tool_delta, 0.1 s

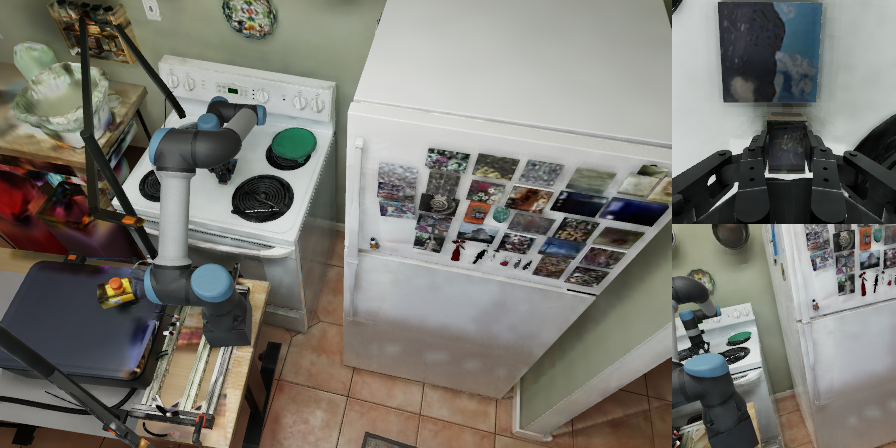R -451 1455 1277, 0 100 0, 99 0 -11, 31. Camera 1481, 0 81 58, 100 0 0

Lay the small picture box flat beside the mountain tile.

R498500501500499500517
